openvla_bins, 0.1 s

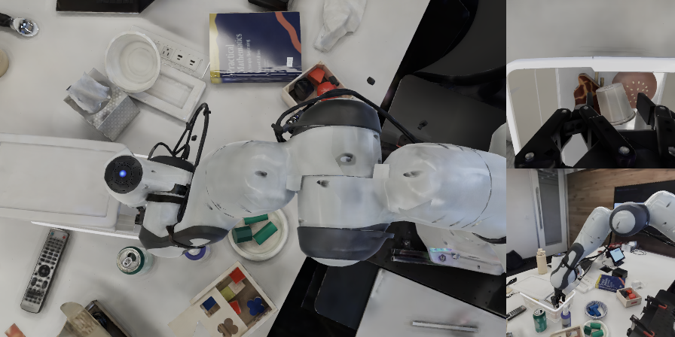R -245 76 1210, -4 19 98, -14 97 -20, 56. Camera 1264, 0 -20 -98

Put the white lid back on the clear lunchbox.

127 125 115 128 128 128 162
